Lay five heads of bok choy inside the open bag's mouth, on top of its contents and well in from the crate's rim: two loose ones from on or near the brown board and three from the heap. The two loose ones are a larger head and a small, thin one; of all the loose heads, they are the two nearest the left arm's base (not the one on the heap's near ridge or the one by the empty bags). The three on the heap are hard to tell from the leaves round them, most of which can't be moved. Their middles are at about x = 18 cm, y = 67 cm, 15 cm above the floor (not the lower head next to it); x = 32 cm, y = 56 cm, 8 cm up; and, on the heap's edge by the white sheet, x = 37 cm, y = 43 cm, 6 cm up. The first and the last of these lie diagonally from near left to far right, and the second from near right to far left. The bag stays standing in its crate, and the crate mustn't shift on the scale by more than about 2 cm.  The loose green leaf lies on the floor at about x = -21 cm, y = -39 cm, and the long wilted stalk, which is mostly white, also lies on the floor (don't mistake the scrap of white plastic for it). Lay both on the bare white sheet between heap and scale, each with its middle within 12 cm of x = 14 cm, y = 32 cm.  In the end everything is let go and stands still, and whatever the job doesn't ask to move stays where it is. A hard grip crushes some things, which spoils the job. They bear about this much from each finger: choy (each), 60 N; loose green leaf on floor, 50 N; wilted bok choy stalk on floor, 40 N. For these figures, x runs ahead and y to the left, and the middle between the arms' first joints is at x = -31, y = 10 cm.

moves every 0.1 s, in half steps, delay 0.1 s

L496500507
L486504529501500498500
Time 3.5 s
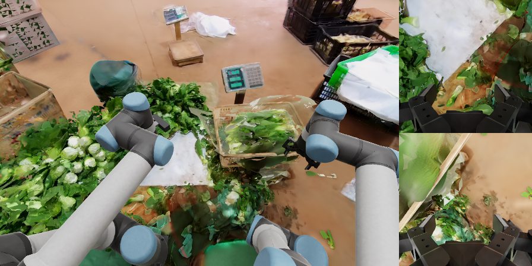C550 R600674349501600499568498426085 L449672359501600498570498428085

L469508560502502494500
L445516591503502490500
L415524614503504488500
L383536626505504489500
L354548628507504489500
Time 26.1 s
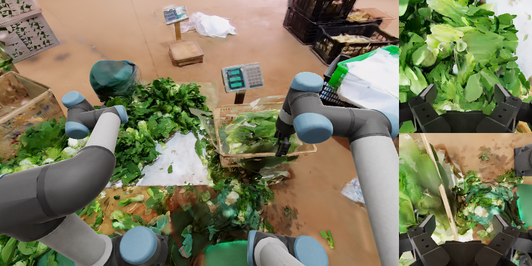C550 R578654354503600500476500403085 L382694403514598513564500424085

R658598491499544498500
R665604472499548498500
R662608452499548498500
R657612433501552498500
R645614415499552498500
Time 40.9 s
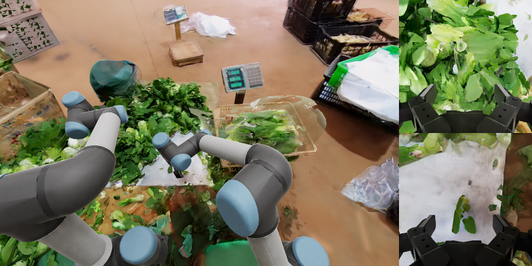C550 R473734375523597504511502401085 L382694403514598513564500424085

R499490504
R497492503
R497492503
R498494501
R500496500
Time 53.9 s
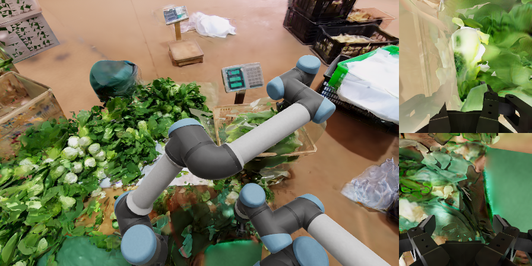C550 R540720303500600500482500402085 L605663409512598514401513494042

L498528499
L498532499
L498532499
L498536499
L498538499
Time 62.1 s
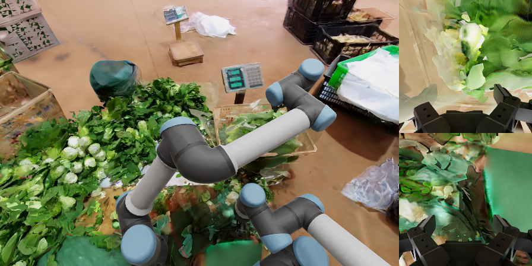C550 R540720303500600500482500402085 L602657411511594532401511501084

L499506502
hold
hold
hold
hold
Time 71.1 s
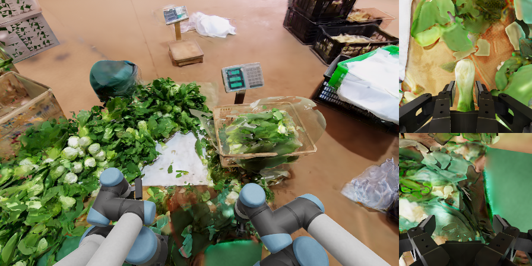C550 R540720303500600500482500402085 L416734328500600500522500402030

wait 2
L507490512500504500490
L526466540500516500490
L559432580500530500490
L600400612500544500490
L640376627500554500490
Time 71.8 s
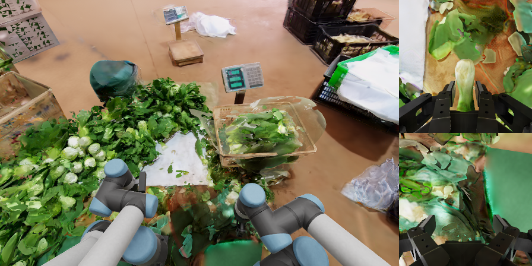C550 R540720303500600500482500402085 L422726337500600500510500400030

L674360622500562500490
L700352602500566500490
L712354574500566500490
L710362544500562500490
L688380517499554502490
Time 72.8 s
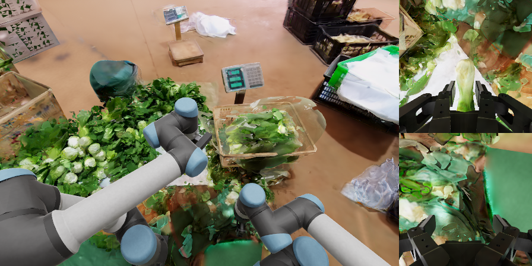C550 R540720303500600500482500402085 L488678361500600500441500419030

hold
hold
L507496504
L525484513500506500490
L550468528500514500490
L577454544500524500490
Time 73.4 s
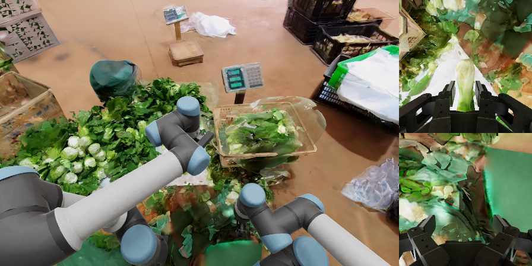C550 R540720303500600500482500402085 L491677362500600500439500421030

L599444556500530500490
L622438564500534500490
L639436569500538500490
L653440570500542500490
L662450568500544500490
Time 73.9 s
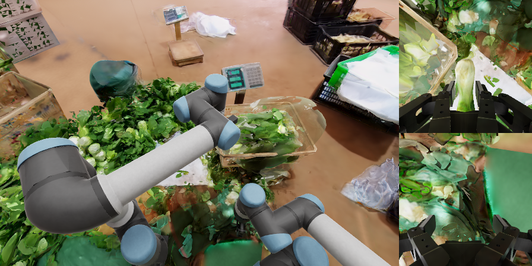C550 R540720303500600500482500402085 L517663376500600500421500439030

L667460566500546500490
L666472559500546500490
L660482551500544500490
L650494543499540502490
L636502534499538502490
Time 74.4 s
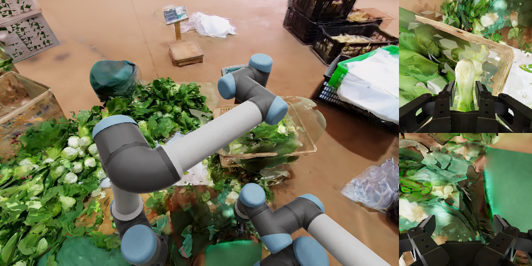C550 R540720303500600500482500402085 L554655390500600500405500470030

L617510525500534500490
L597514518500528500490
L572514511500520500490
L544510506500512500490
L520504501500506500490
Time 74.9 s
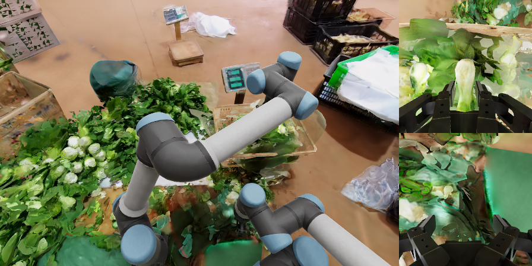C550 R540720303500600500482500402085 L577657395500600500400500492030

L506502500
hold
hold
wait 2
L500514500
L500526500
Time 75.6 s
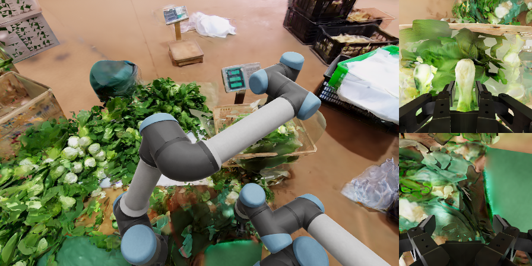C550 R540720303500600500482500402085 L578658395500600500400500493030

L500534500
L500530500
L500526500
L498524499
L498526499
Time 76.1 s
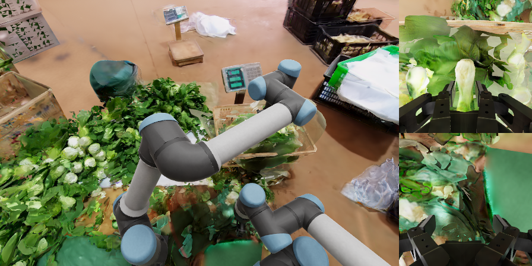C550 R540720303500600500482500402085 L578665395500600500400500493030

L498528499
L498528499
L498524499
L499518498
L498512499
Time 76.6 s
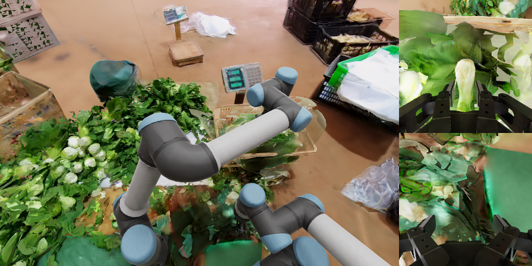C550 R540720303500600500482500402085 L578672395500600500400500494030

L498508499
L498504499
L498500499500500500517
L496498499500500500517
L496498499500500500517
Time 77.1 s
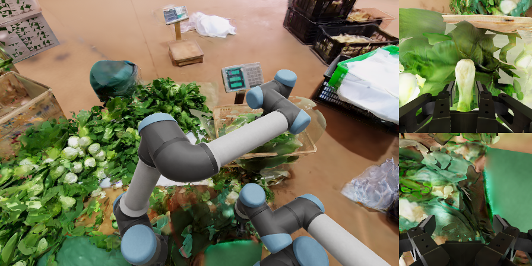C550 R540720303500600500482500402085 L579674395500600500400500494033

L498498499500500500511
hold
hold
hold
hold
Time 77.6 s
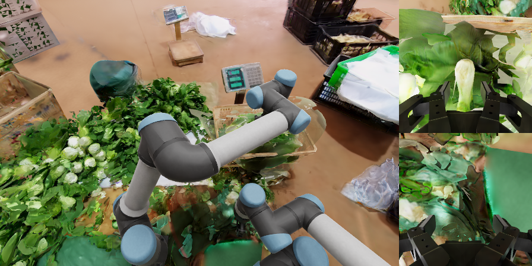C550 R540720303500600500482500402085 L578674395500600500400500494046

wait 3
L500488500
L500476500
L500466500
L500466500
L500466500
L499466502
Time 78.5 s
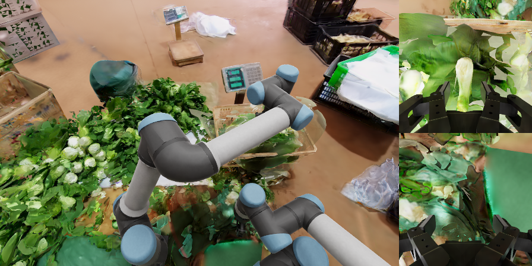C550 R540720303500600500482500402085 L578669395500600500400500494046

L499466502
L502468501
L502470501500500500539
L501472502500500500539
L501480502500500500537
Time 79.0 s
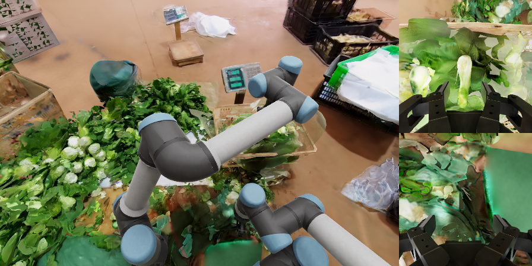C550 R540720303500600500482500402085 L578660395500600500400500494053

L501492502500500500525
L501504502500500500514
L501506502
L500504500
hold
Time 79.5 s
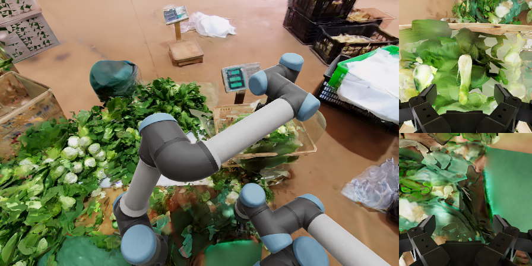C550 R540720303500600500482500402085 L578658395500600500400500494084

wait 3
L486500505498498501500
L444496510
L384490516495498503500
L324484515493500502500
L281486505489498501500
L253496485487498501500
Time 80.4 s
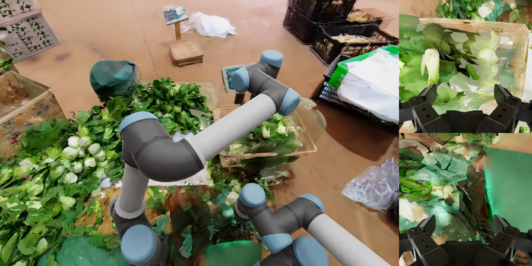C550 R540720303500600500482500402085 L556658397498600497400498493084

L244504464488498499500
L252518444488498499500
L276526431490498497500
L310532428490498497500
L358528437493498496500
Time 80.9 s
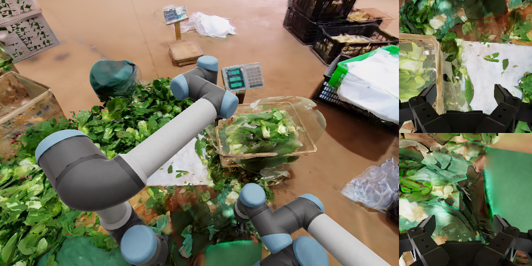C550 R540720303500600500482500402085 L501661387499599487400497492084

L411520455
L462508479
L491502494
L500498500
L498498499
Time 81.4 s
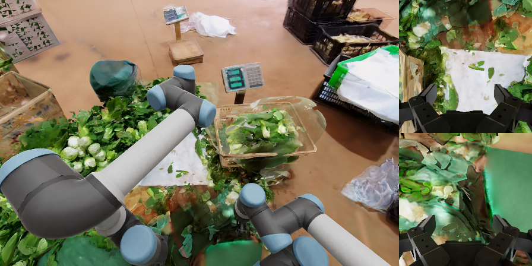C550 R540720303500600500482500402085 L486664380500599485400499491084

L500498500
L486504498500498500500
L448518494500490500500
L393540488500480500500
L340562471500470500500
L303582449498460499500
L284598419498454499500
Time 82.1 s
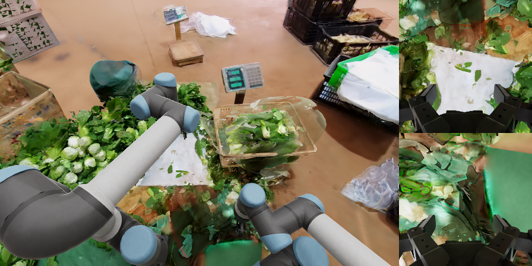C550 R540720303500600500482500402085 L465673376502599484403499477084

L278614384499448498500
L291624353501448498500
L316630328501446498500
L351632317500448500500
L386630314501450498500
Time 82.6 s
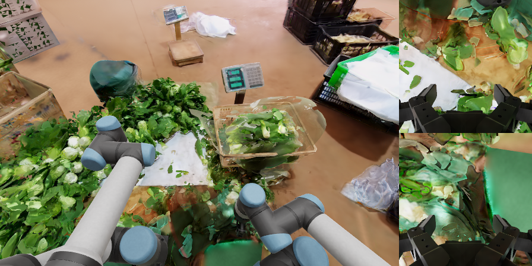C550 R540720303500600500482500402085 L419700346509599486419499441084

L421620325501456498500
L451602350501462498500
L473578385500470500500
L488550428500482500500
L496522468500492500500
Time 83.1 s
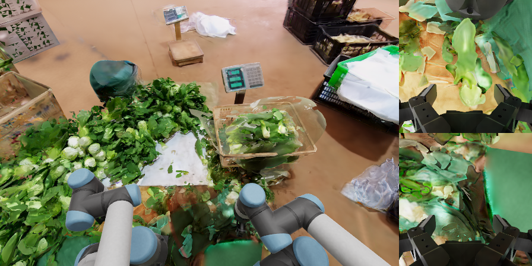C550 R540720303500600500482500402085 L405723312514598490441500419084

L498506491
hold
hold
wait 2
L502512501500498500492
L501524502500498500492
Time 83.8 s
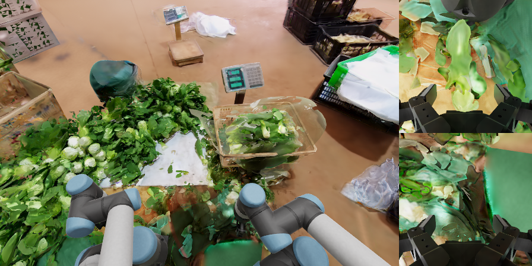C550 R540720303500600500482500402085 L404725310514598490443500418084

L503534505500496500492
L503534505
L503534505
L503532505500498500500
L501522502
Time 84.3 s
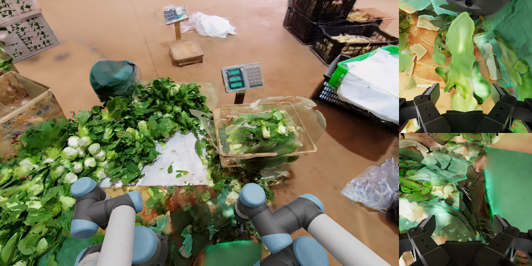C550 R540720303500600500482500402085 L404732311514599491445500416076

L504522499
L505526497
L507534498
L507532498
L505522497
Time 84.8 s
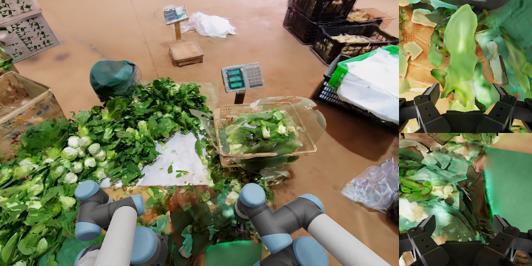C550 R540720303500600500482500402085 L405738311514599491446500416076

L504518499
L504516499
L504516499
L502512499
L502506501498500499460
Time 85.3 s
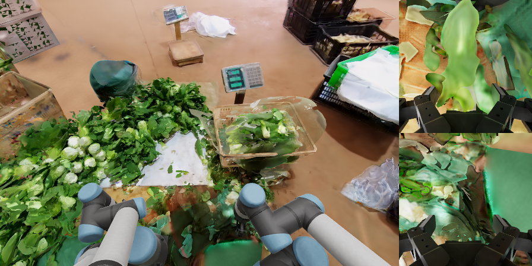C550 R540720303500600500482500402085 L406742310514599491446500416076

L502504501498500499460
L502500501500500500460
L502500501500500500460
L502500501500500500460
L502500501500500500460
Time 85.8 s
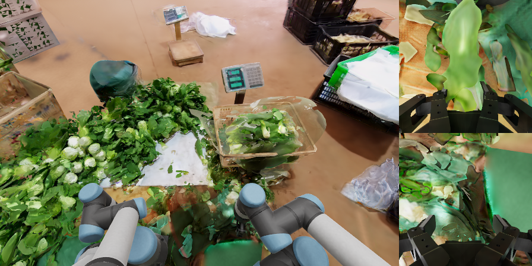C550 R540720303500600500482500402085 L406743310514599491446500416041

L500500500500500500460
L500500500500500500460
hold
hold
hold
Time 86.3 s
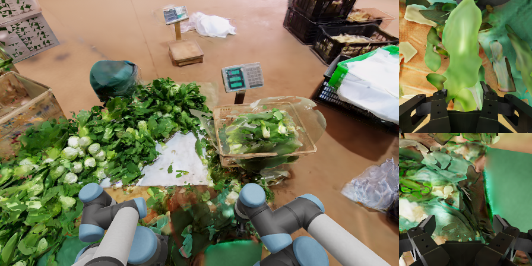C550 R540720303500600500482500402085 L406743310514598490446500416041

hold
L500488500
L500476500
L499466502
L499466502
L499466504
L499466504
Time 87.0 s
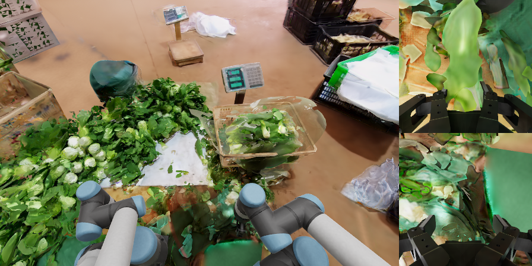C550 R540720303500600500482500402085 L406737310514598490446499416041

L499468504
L499480502
L499492502
hold
hold
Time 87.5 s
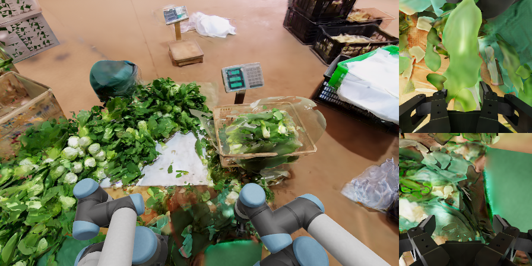C550 R540720303500600500482500402085 L406733310514598490446500416041

L502488515
L508458548498502501490
L522418589493502504490
L543378624487504509490
L571350637486504513490
L597334634487504517490
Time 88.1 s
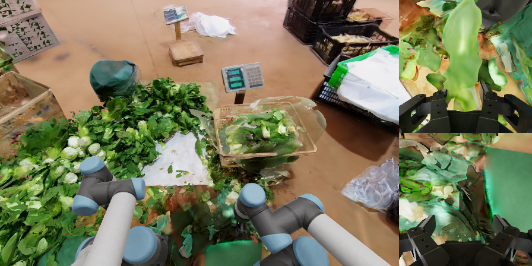C550 R540720303500600500482500402085 L411717326511598485445493417041

L611334613491504518490
L611348586493504517490
L594376558496504514490
L564420532497502510490
L529464514
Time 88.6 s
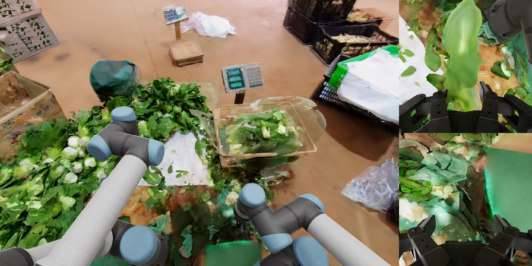C550 R540720303500600500482500402085 L435682348498598478444481419041

L507492504
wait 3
L502496507
L512486518501502498490
L527472536501506496490
L545458556503510495490
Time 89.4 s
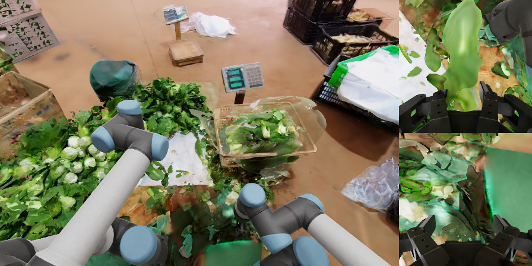C550 R540720303500600500482500402085 L437680350497598478443481420041

L563446575503514495490
L577438589504518493490
L595432602503520490490
L613430611503524488490
L630430618505524489490
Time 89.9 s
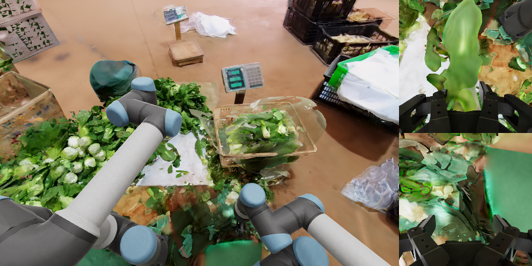C550 R540720303500600500482500402085 L454667369500598481433486427041

L645432622505528489490
L660436622505528489490
L673444619504530486490
L683454612504530486490
L692464603504532485490
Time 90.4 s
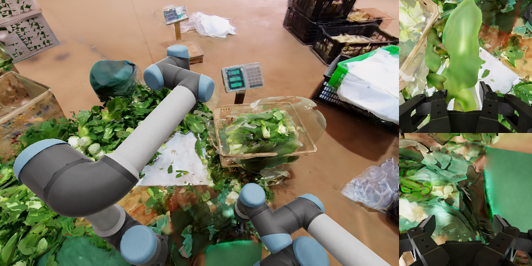C550 R540720303500600500482500402085 L488652396506599484418496443041

L699474591504532486490
L701484577504532485490
L703494563504530486490
L696506549504530486490
L690514534503528488490
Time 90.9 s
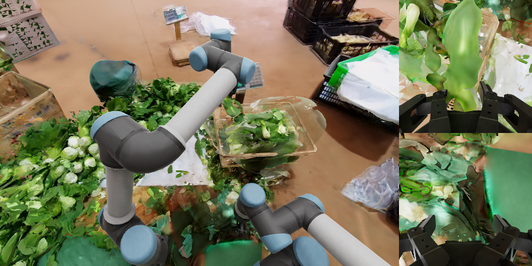C550 R540720303500600500482500402085 L533648416513598486407507465041

L676520523503528488490
L663524511503526488490
L645528502503524488490
L628530493503520490490
L608528490500518492490
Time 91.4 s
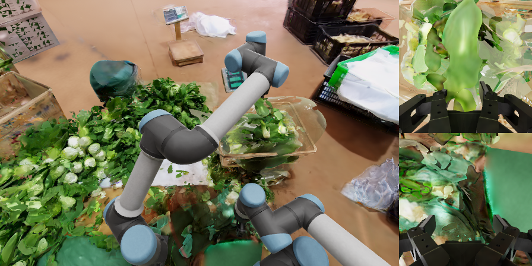C550 R540720303500600500482500402085 L571652420519597485403517485041

L588524488500514494490
L565520491499510496490
L539514494501506498490
L518506496
L505504497
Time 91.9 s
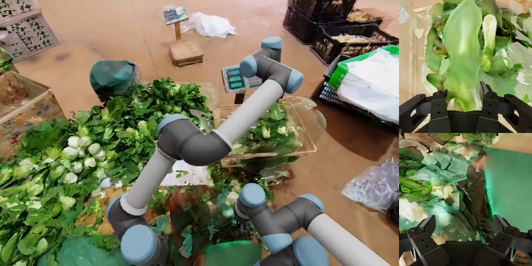C550 R540720303500600500482500402085 L586656418521596484402521493041

hold
hold
hold
hold
L502510499
L502522499
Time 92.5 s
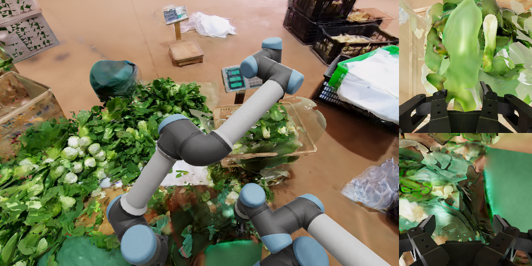C550 R540720303500600500482500402085 L587657418521596484402520493041

L500532500
L498530499
L498526499
L498526499
L500526500
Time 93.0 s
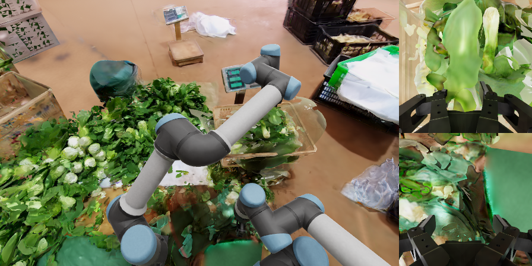C550 R540720303500600500482500402085 L587664418521596484402520494041

L498528499
L498528499
L498526499
L500520500
L500514500
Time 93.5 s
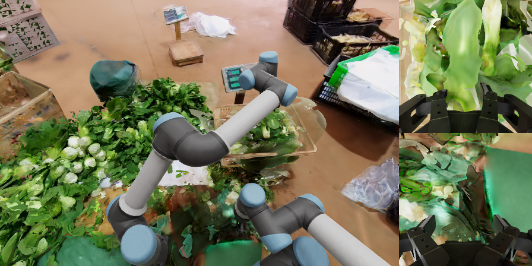C550 R540720303500600500482500402085 L587671418521596484402520494041

L498508499
L498504499
L498502499500500500517
L498502499500500500517
L498502499500500500517
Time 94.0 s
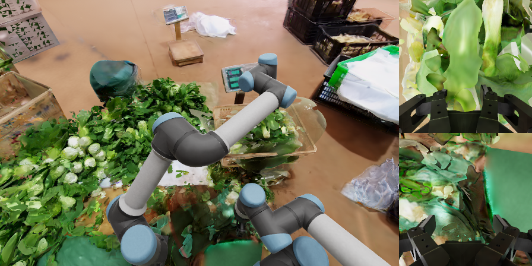C550 R540720303500600500482500402085 L587673418521596484402521494043

L498502499500500500513
hold
hold
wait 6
L500488500
L500476500
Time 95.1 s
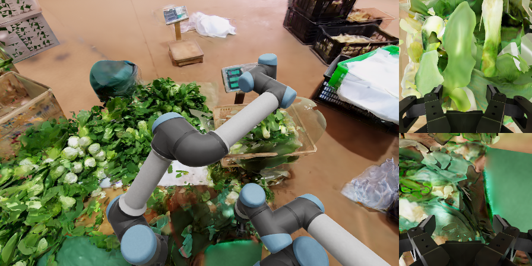C550 R540720303500600500482500402085 L587673418521596484402521494058

L500468500
L500470500
L500472500
L502474501
L501476502
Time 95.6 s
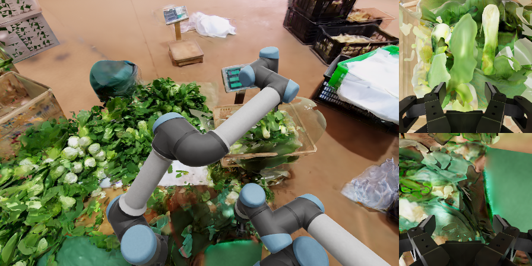C550 R540720303500600500482500402085 L587665417522596484402521494058

L501474502
L501474502499500502527
L501474502499500502527
L501484502500500500526
L502496501498500499514
